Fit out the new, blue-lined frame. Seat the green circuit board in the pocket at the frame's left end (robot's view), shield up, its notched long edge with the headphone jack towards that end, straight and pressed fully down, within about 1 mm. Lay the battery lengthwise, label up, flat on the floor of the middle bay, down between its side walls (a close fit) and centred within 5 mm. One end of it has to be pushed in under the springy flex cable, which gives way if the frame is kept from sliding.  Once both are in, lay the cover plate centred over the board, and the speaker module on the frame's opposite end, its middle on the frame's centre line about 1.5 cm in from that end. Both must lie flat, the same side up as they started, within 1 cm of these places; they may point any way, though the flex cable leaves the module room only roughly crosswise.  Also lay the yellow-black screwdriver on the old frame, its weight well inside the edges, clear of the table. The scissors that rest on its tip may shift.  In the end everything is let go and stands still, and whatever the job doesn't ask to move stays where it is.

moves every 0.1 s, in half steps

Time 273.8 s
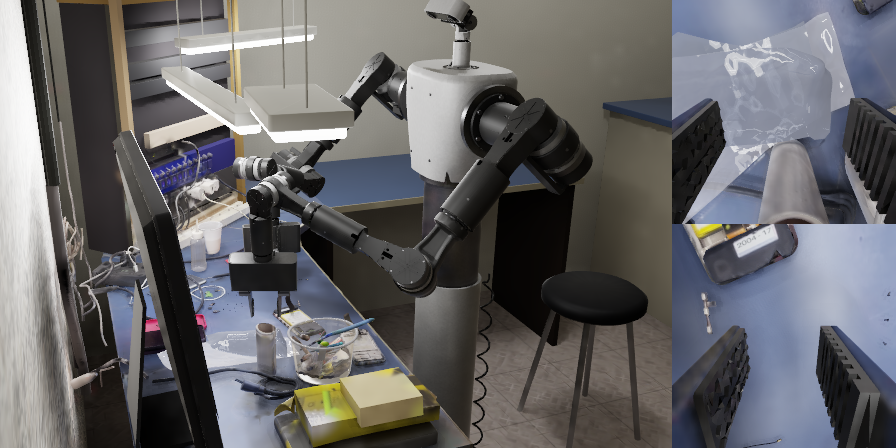C520 R455699695502599484401500489031e477659783 L458690629500598518600500500054e534645587

R446502582495562496500e560570533
R444512607498566495500e562568534
R445522627501568496500e563564536
R455530641506566496500e562556535
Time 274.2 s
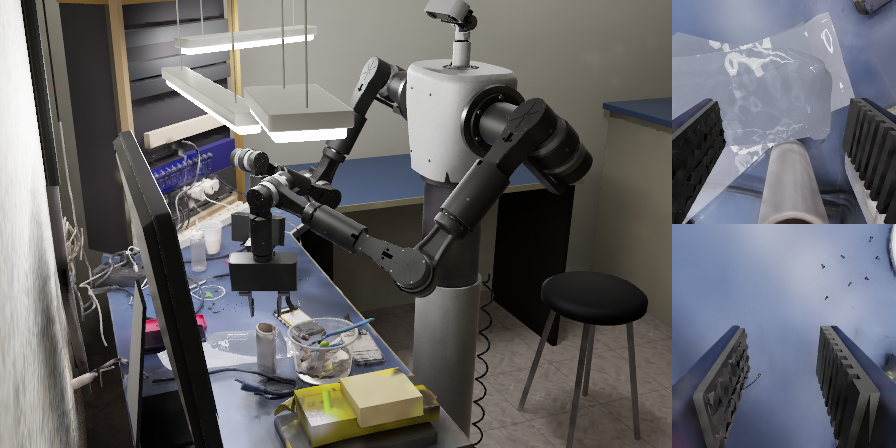C520 R442701719496599485408502538031e489672790 L458690629500598518600500500054e534645587

R468532639508560496500e557548531
R479528627510552497500e547538528
R491522601508540496500e535526521
R497514561505524498500e522516515
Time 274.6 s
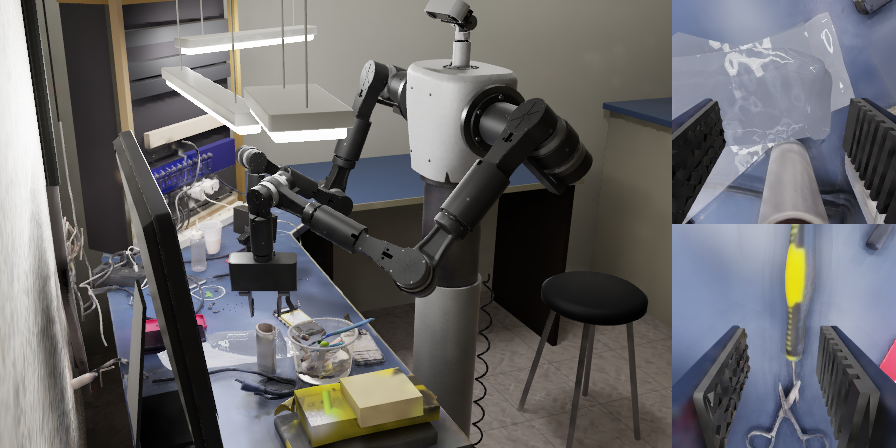C520 R438706742494600493426501567031e497679795 L458690629500598518600500500054e534645587

R500508523503510499500e511506506
R500502504
hold
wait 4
R500516500e507504505
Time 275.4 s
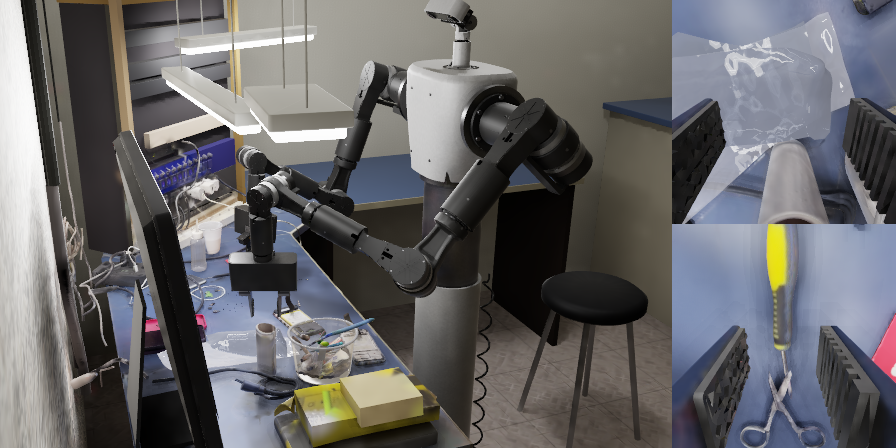C520 R438707744494600493428500569031e499680795 L458690629500598518600500500054e534645587

R500544500499498502500e519512511
R504550501e523514513
R507528505e511506506
R504508501
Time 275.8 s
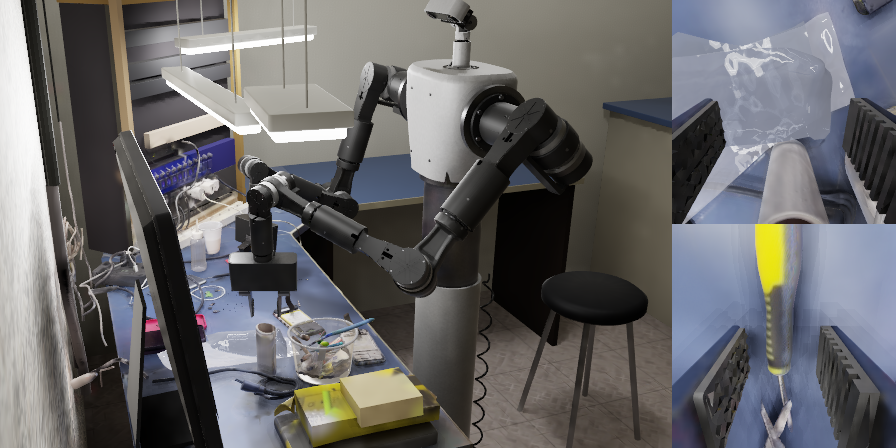C520 R438713745494600493428500569031e502681797 L458690629500598518600500500054e534645587

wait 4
R500502500
R500504500
R500504500
R500506500
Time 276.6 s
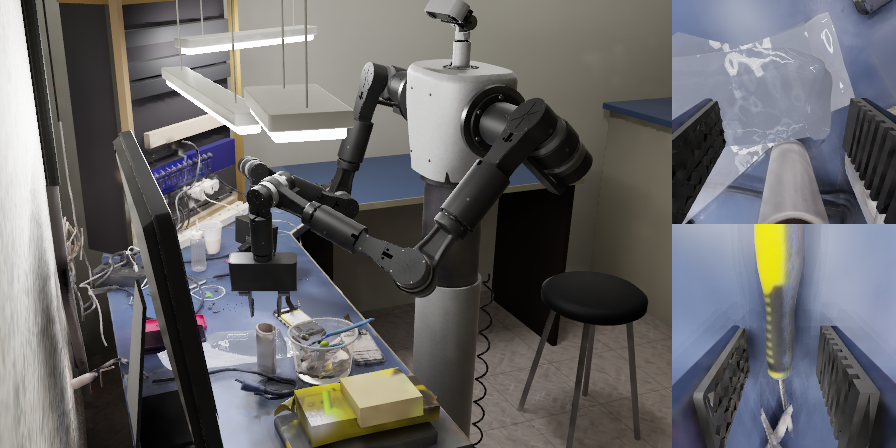C520 R438714744494600493427500569031e502682797 L458690629500598518600500500054e534645587

R500504500
R502502501e491498512
R500504500e491498514
R497504503
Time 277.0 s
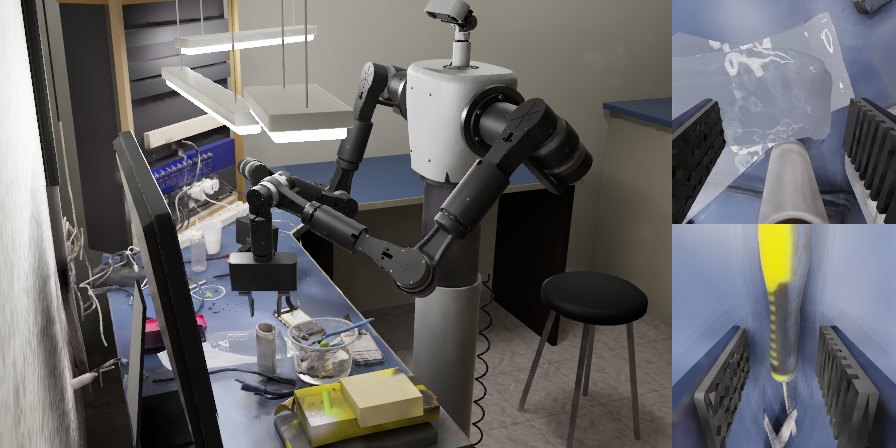C520 R438715744494600493427500569031e501682799 L458690628500598518600500500054e534645587

R500500500
R500500500
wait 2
R500500500500500500470
R500500500500500500470
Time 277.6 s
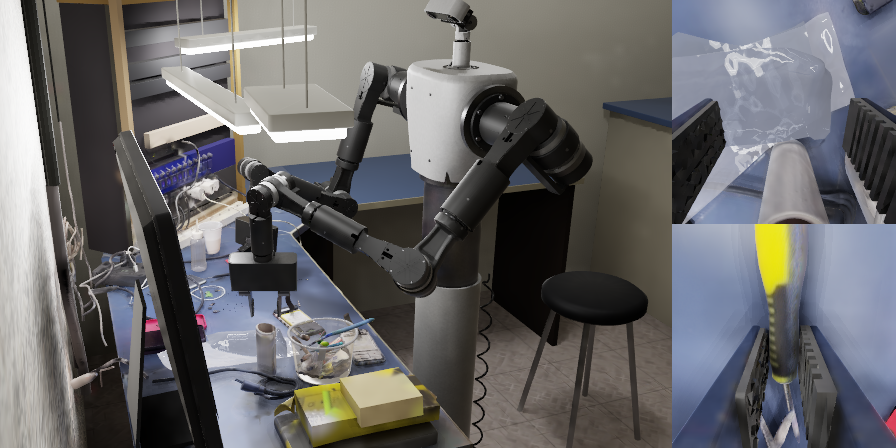C520 R438715745493600493427500569013e501681799 L458690628500598518600500500054e534645587

R500500500500500500486
R500500500500500500489
R500500500500500500489
R500500500500500500489
R491490490
R480480480
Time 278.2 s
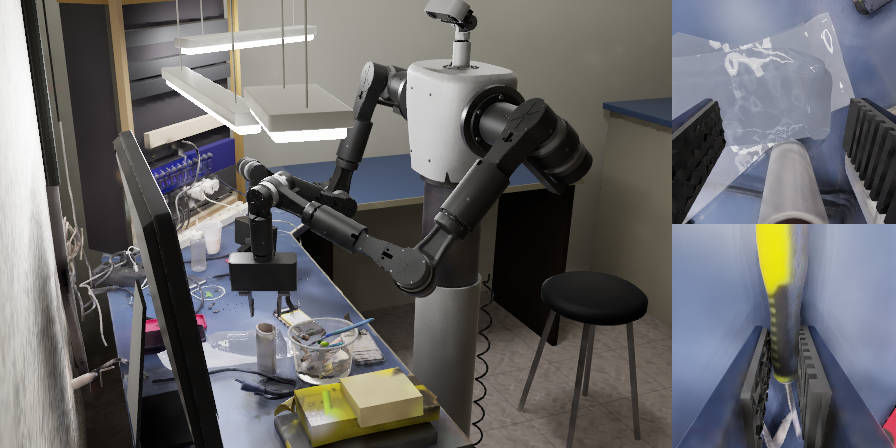C520 R437714744494600494427500569012e500681798 L458690628500598518600500500054e534645587

R477466475
R476450472
R506448477491496501490
R537450480482494502490
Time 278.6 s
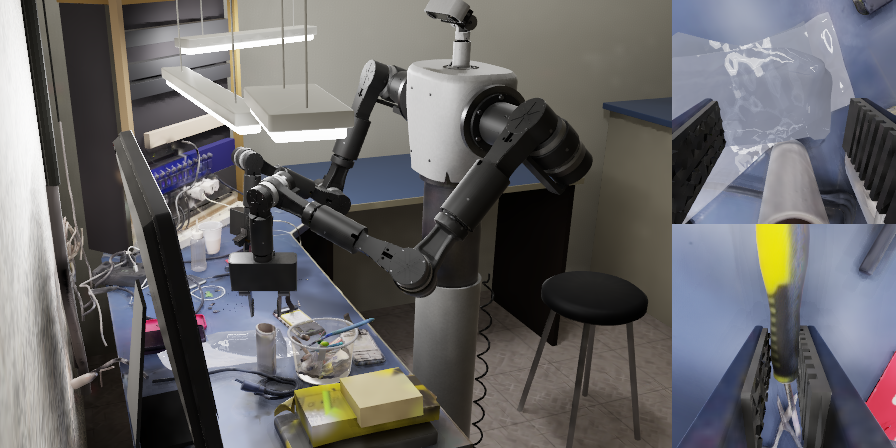C520 R435706739494599491426502568012e496677794 L458690628500598518600500500054e534645587

R527474491489496502490
R507496498e501502509
hold
hold
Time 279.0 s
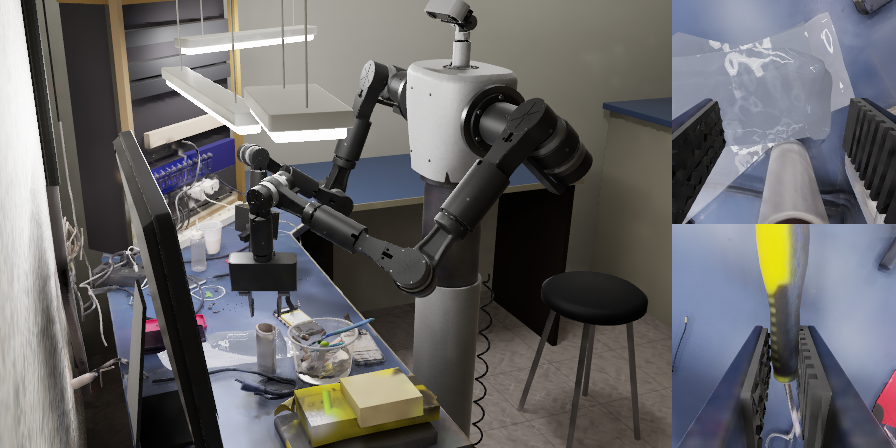C520 R439703738494599486425505566012e498679795 L458690628500598518600500500054e534645587

hold
hold
R502498488e499498497
R510496457494500500490e496494488
R521492414487496500490e496490477
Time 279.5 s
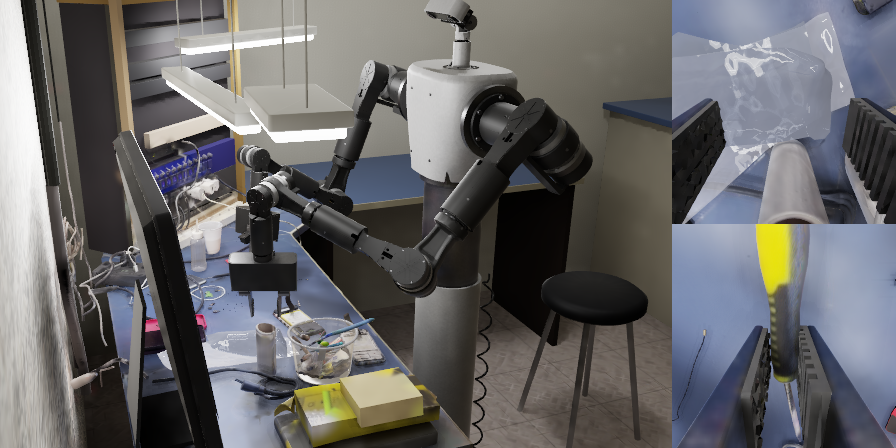C520 R440703731494598483425507566012e497678793 L458690628500598518600500500054e534645587

R539486376484494496490e490482464
R559478345479494494490e487476455
R579474325477492492490e486472450
R606472317478492490490e485466443
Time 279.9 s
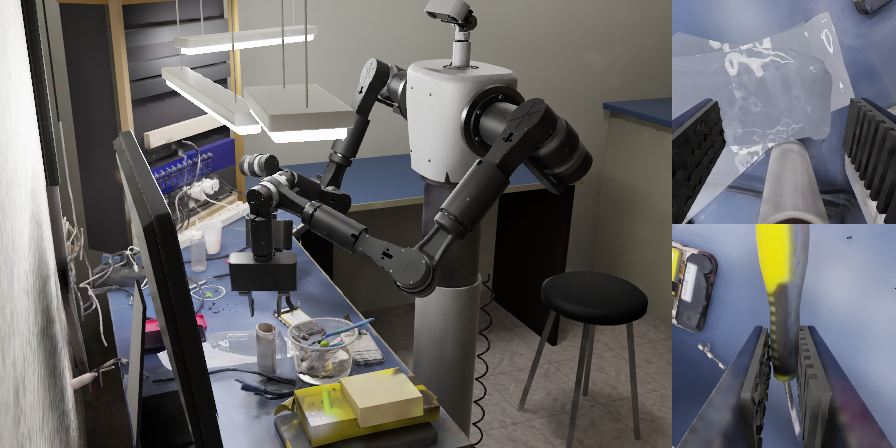C520 R455698697500594467424522561012e495673784 L458690628500598518600500500054e534645587

R626468320480494486490e483460441
R646472330483494483490e484456439
R656478349487496483490e484452439
R660486371492498482490e486450439
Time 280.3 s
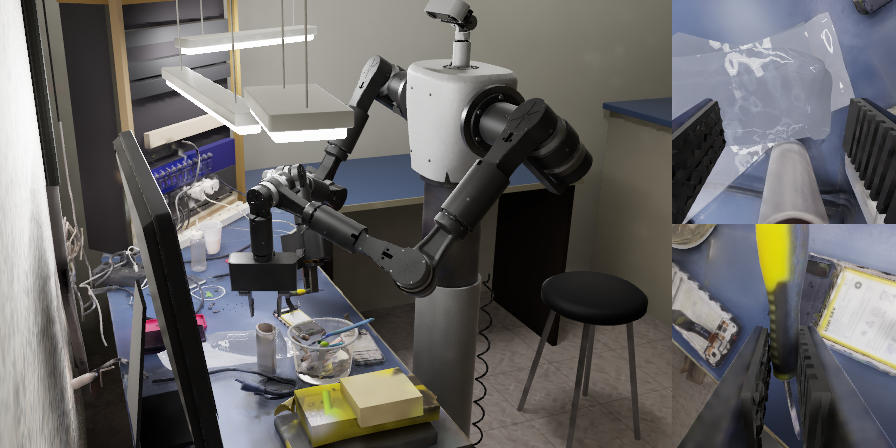C520 R486694662514588455428540557012e492664772 L458690628500598518600500500054e534645587

R655498397498500482490e487448442
R642508420502502484490e488448446
R624516441505506487490e490452452
R605522458507508488490e494456457
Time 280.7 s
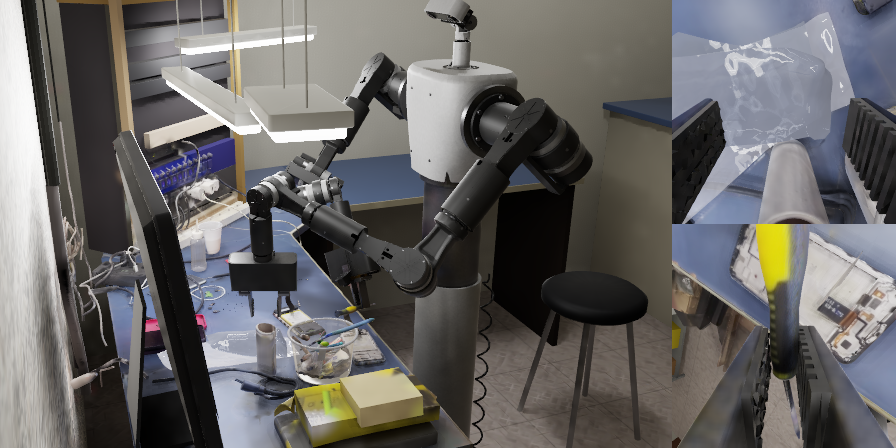C520 R513695647523586455436548560012e490655762 L458690628500598518600500500054e534645587

R577526471506508489490e493460466
R554524481507508494490e495466473
R536520490505506498490e497474480
R519512494e498486489
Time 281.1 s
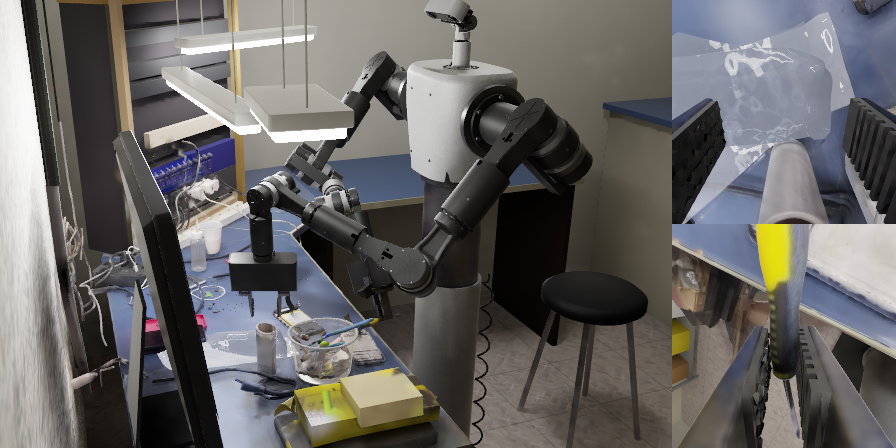C520 R527700642525587457443549566012e489648757 L458690628500598518600500500054e534645587

R505506498e500494496
R500500500
hold
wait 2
R488520493500504500490e504504500
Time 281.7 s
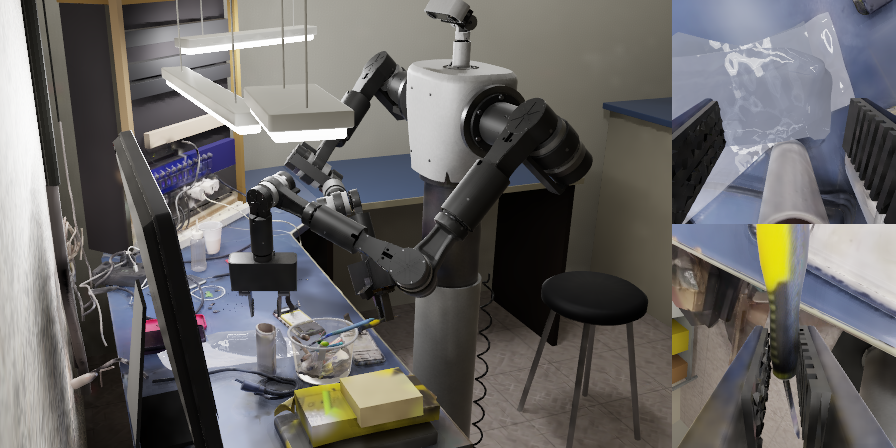C520 R526701642525587457443549566012e489648756 L458690628500598518600500500054e534645587

R465556485500508500490e511510500
R462562488502506501490e511510500
R482534498e506506500
R498506499
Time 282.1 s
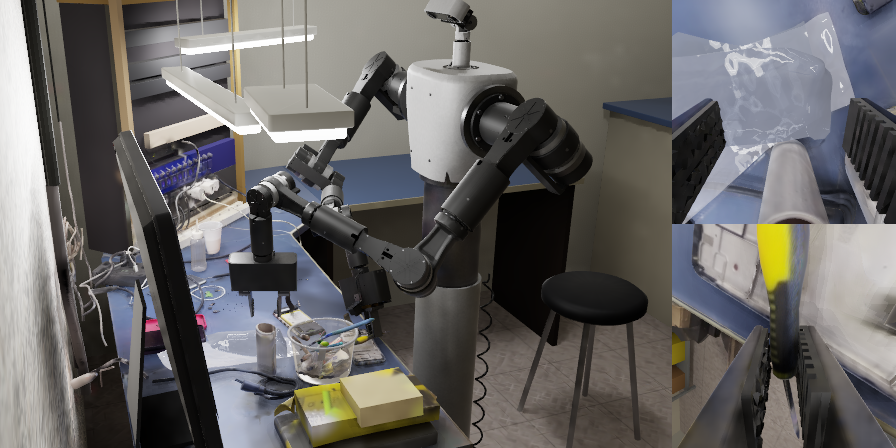C520 R521710640523587457446548569012e490649756 L458690628500598518600500500054e534645587

R500500500
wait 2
R499500502
R497500503
R497502503
hold
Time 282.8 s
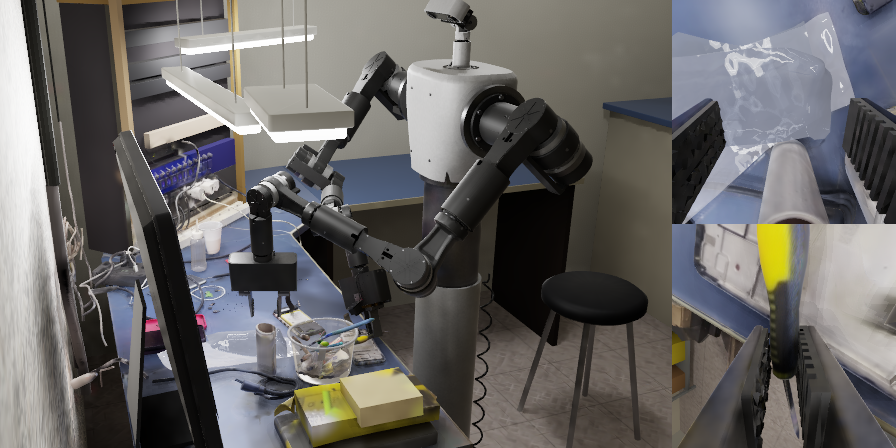C520 R520710640523587457445548569012e490649756 L458690628500598518600500500054e534645587

hold
R500504500
hold
R499504502
R500504500
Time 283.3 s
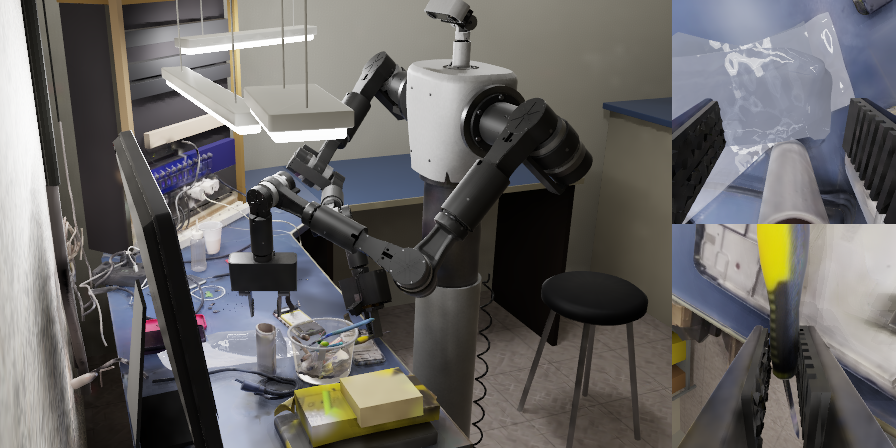C520 R521711640523587457445548568012e490649756 L458690628500598518600500500054e534645587

hold
R500504500
R500504500
R500504500
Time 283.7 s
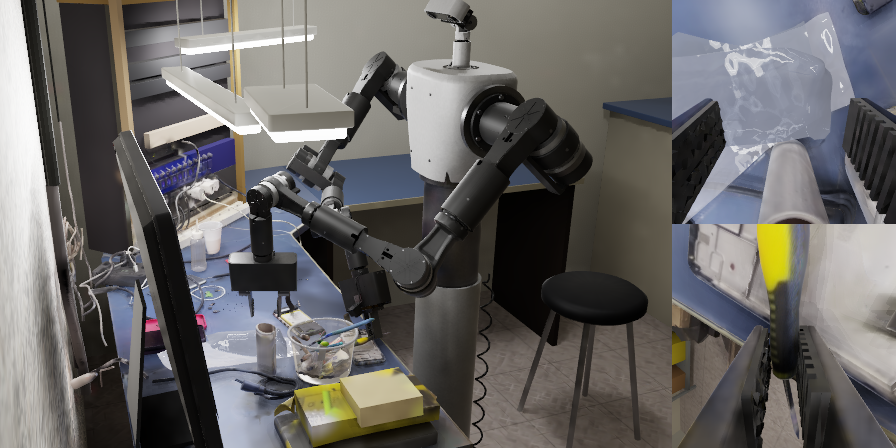C520 R520711640523587457446548568012e490649756 L458690628500598518600500500054e534645587

R499504502
R499504502
R500506500
R500500500
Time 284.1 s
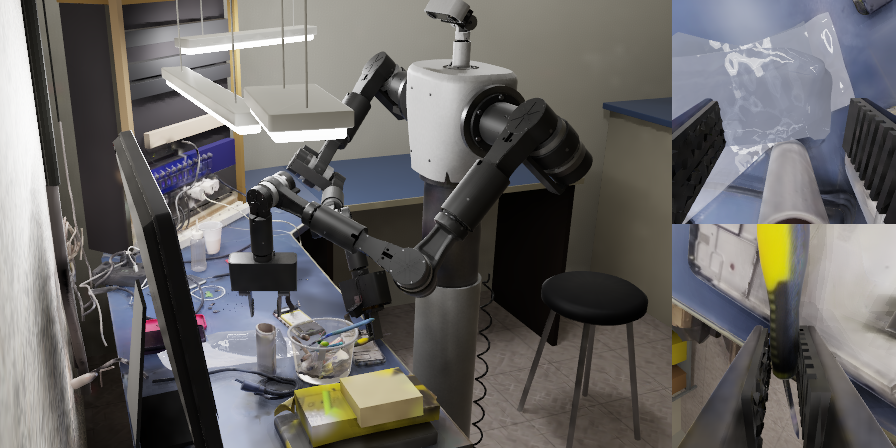C520 R521711639523587456446549568012e491650756 L458690628500598518600500500054e534645587

R500500500
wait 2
R499500502
R499498502
R500496500500500500514
R500496500500500500509
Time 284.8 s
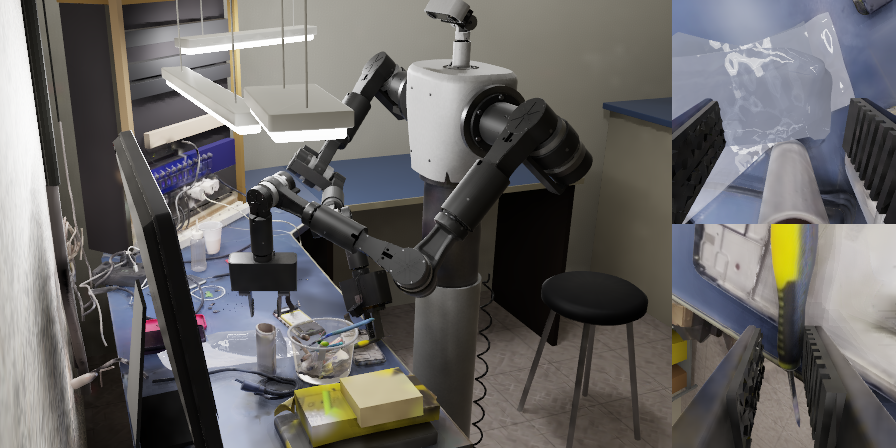C520 R521711639524587456445549568020e490650756 L458690628500598518600500500054e534645587

R496484505
R490476511
R504460523
R522448534
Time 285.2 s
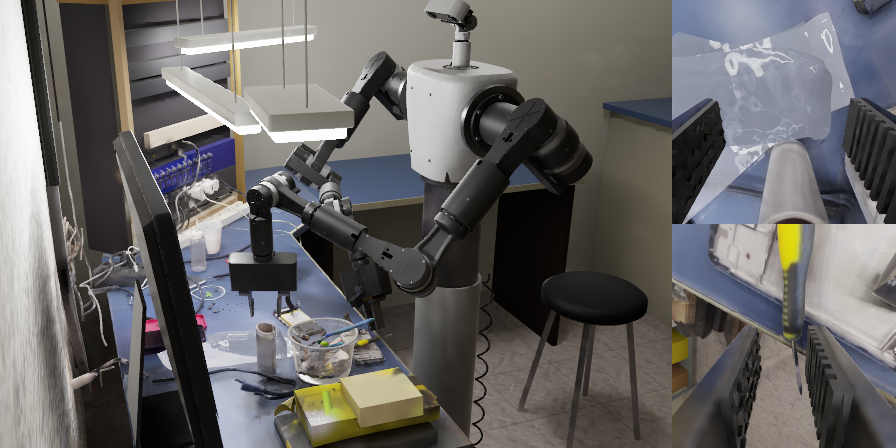C520 R522705643524587457446549569021e487649759 L458690628500598518600500500054e534645587

R532434541499498502540
R538424548499500502540
R540420549497500501533
R539422551497498501513
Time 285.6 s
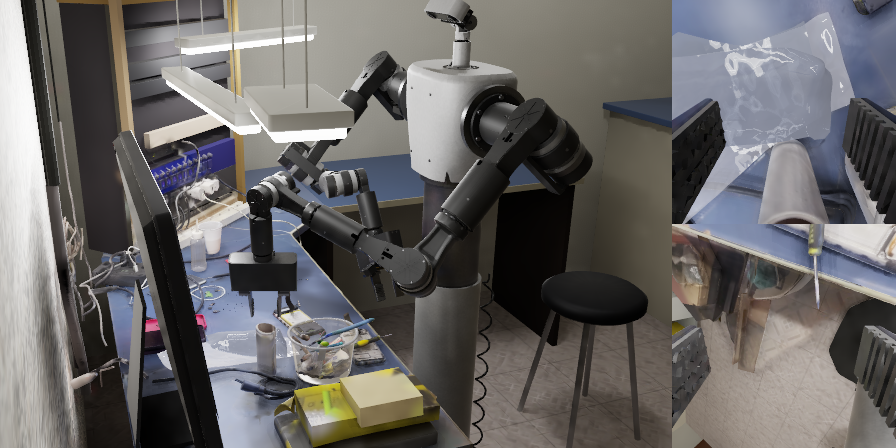C520 R530689654523587457446548569069e482648762 L458690628500598518600500500054e534645587

R519456528
R502488505
hold
hold
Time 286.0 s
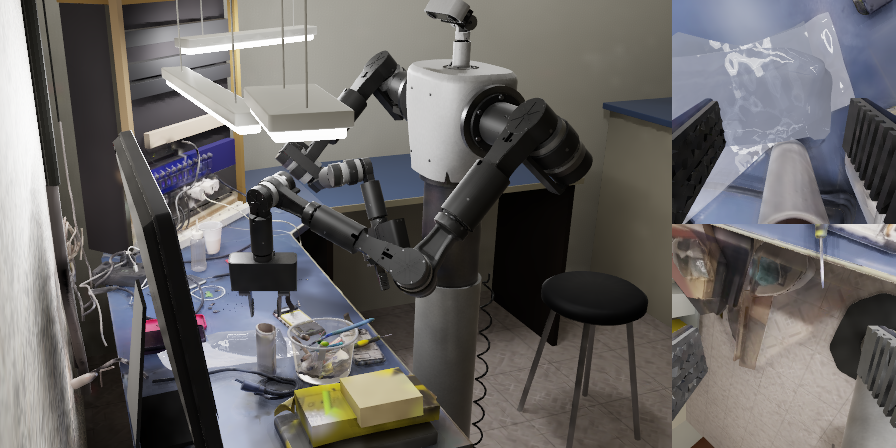C520 R532685656523587456446549568070e481647763 L458690628500598518600500500054e534645587

hold
hold
hold
hold
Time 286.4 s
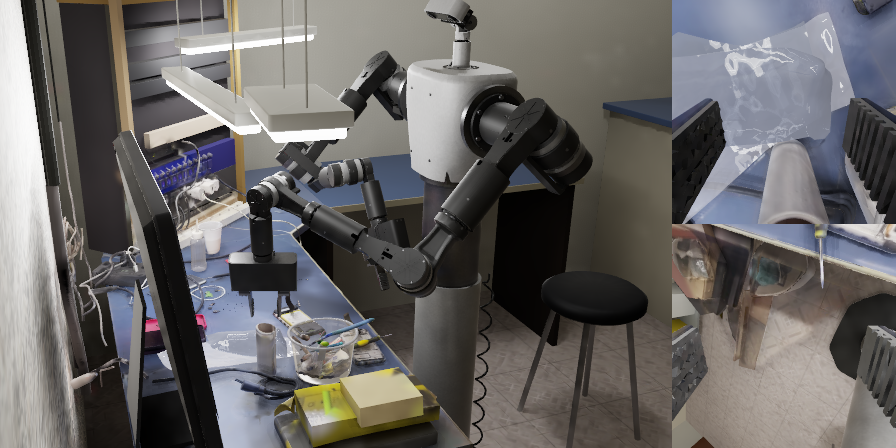C520 R532685656523587456446549568070e481647763 L458690628500598518600500500054e534645587

hold
hold
hold
hold
